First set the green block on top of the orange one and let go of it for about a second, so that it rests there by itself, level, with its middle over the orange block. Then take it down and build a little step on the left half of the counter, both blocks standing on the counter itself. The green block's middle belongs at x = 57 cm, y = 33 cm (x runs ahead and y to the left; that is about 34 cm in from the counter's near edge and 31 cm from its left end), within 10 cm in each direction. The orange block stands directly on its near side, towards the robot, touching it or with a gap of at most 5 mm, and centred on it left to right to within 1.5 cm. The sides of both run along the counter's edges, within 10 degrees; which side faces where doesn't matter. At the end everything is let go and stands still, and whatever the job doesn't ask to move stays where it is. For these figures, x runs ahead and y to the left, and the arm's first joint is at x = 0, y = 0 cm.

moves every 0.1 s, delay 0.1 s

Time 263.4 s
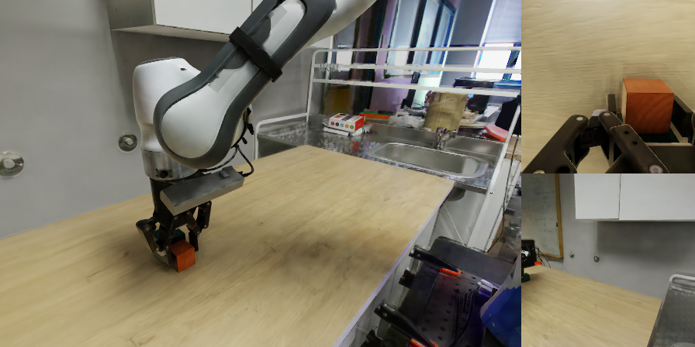C521 R463589360501600500432501427058e562460342

R501499498
R501499498
R501499498
R501499498
R501499498
R501499498
R501499498
R501489498500500501531
R501478499500500501531
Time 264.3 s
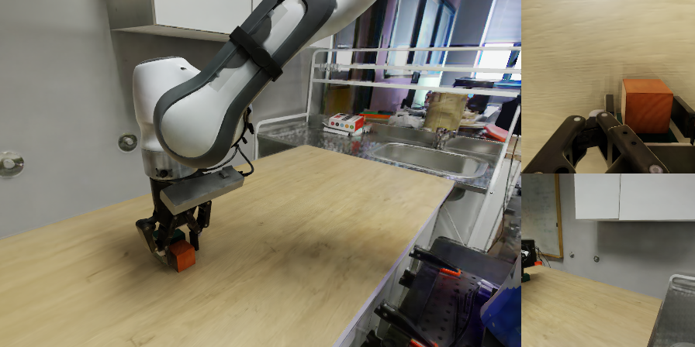C521 R463589360501600500432501427059e563459342

R501460500500500500528
R502445500500500500519
R501443500500500500509
R500448500
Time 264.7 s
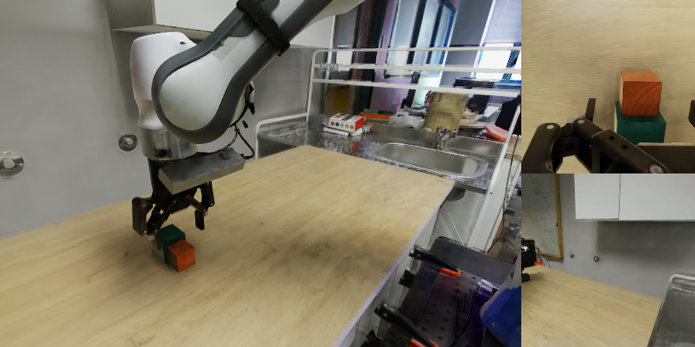C521 R464576360500600500432500427088e568455341

R499467500
R497485500
R496498500
R495504501
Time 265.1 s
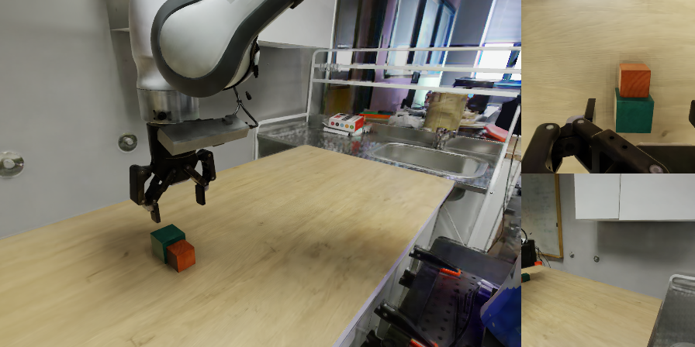C521 R465567360500600501432500427088e573452340

R495505501
R494505501
R494505501
R494504501
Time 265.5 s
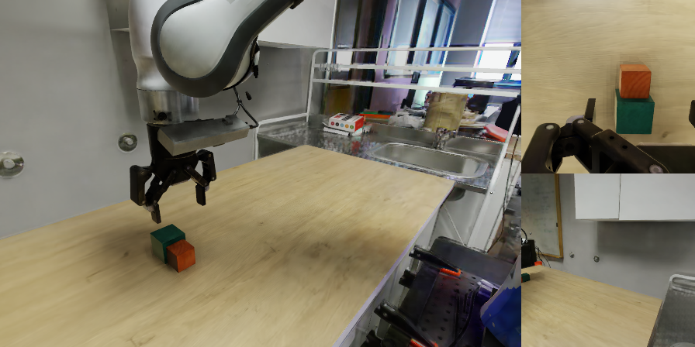C521 R465567359500600500432500427088e572452340

R494502501
R495500501
R497499501
hold
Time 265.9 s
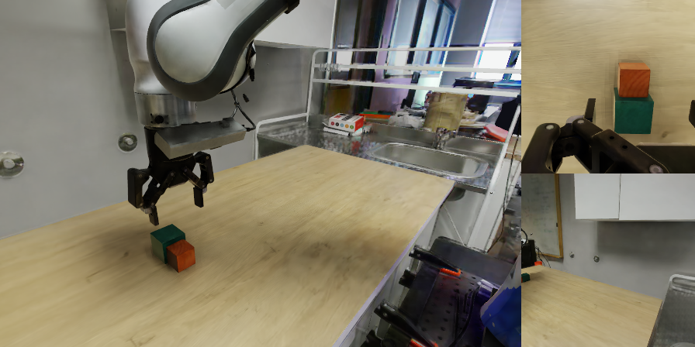C521 R463568360500600501432500427088e571453340

hold
hold
hold
hold
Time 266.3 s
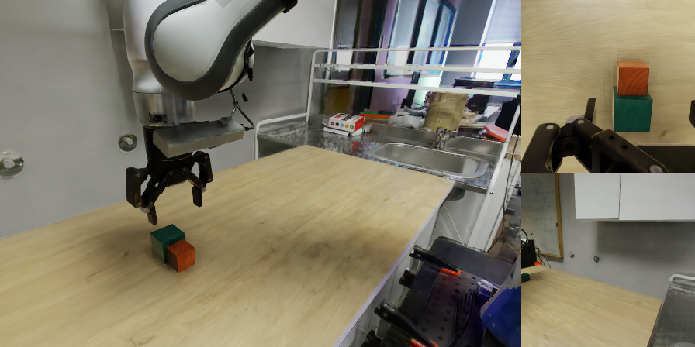C521 R463568360500600500432500427088e571453340

hold
hold
hold
hold
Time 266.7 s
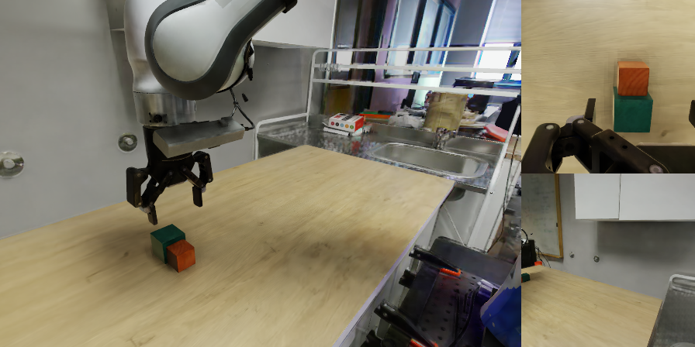C521 R463568360500600500432500427088e571453340

hold
hold
hold
hold
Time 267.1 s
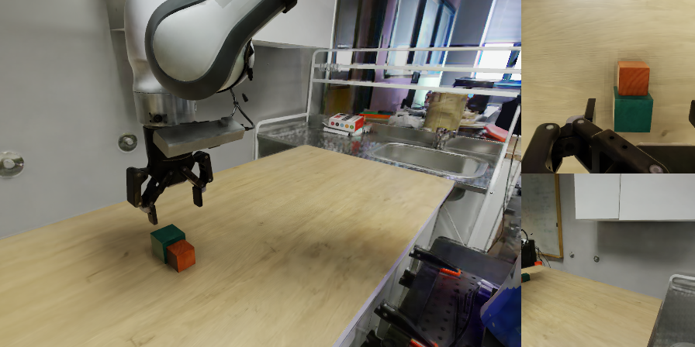C521 R463568360500600500432500427088e571453340

hold
hold
hold
hold
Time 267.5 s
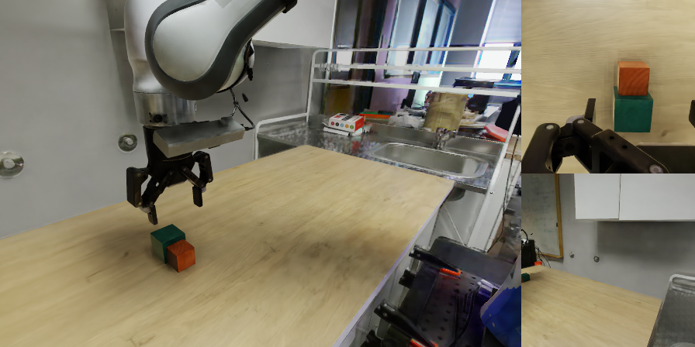C521 R463568360500600500432500427088e571453340

done
